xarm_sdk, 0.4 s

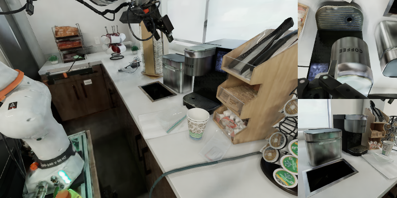R 530 62 387, 50 7 -87, -12 99 0, 88. Camera 199 -516 487, 32 80 -50, 91 -41 -9
arm.set_servo_cartesian([529.6, 61.6, 386.8, 179.7, 30.0, -173.1])
arm.set_gripper_position(850)

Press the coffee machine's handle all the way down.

arm.set_servo_cartesian([532.5, 60.7, 391.9, 179.9, 30.1, -173.5])
arm.set_gripper_position(847)
